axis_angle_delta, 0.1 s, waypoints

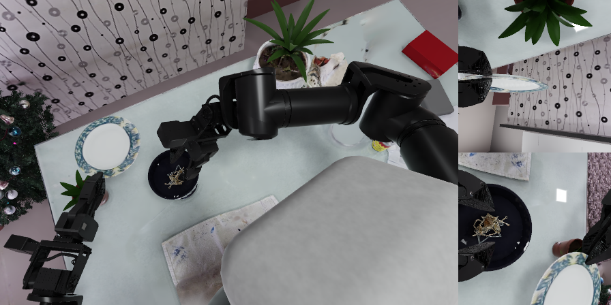R 368 140 162, -9 61 -79, 99 14 0, 46. L 408 334 194, 87 -40 -30, 27 -12 95, 3. Camera 152 62 858, 29 -10 -95, -34 -94 0

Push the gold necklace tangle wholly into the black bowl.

right position: -0.1 -0.6 1.4; rotation: 0.86 -0.52 0.02 0.4; gripper: 5.8
left position: 0.0 0.0 0.0; rotation: 0.99 -0.10 0.14 0.3; gripper: 0.0
